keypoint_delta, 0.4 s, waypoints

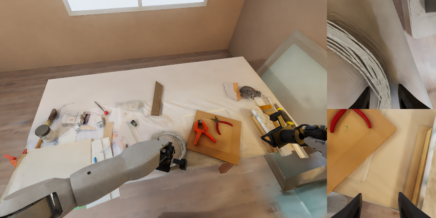R 488 684 358, -22 86 47, 90 0 44, 46. L 1 802 258, 0 100 0, -24 0 -97, 34. Base. Head 0 53. Camera 816, 0 80 60, 100 0 0

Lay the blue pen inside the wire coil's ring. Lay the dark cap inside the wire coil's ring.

R407500523496501495503500502 L496444490503500502505502487 B500500499
